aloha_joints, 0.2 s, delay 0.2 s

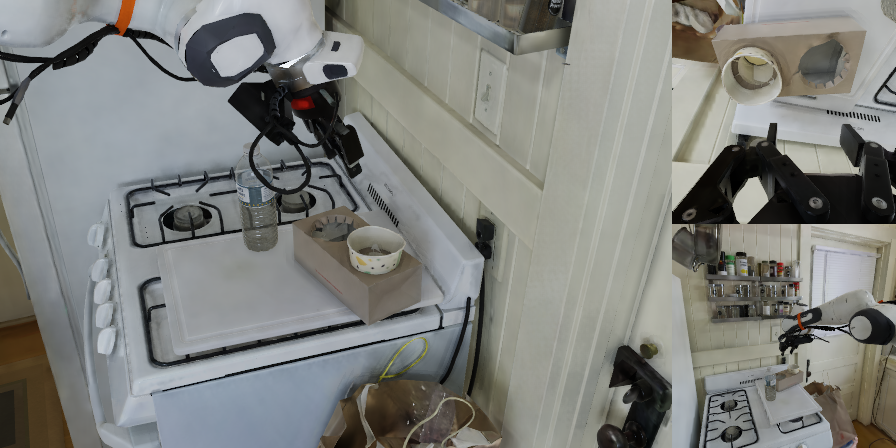R joints -4 27 -7 -85 7 134 -7, 779 -121 269, 39 -3 -92, 11 99 2, 62. Camera 202 -880 779, 50 67 -55, 81 -59 1
[-0.063, 0.464, -0.125, -1.480, 0.128, 2.336, -0.131, 0.71]

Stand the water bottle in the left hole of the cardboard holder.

[0.059, 0.270, -0.145, -1.726, 0.016, 2.433, 0.051, 0.71]
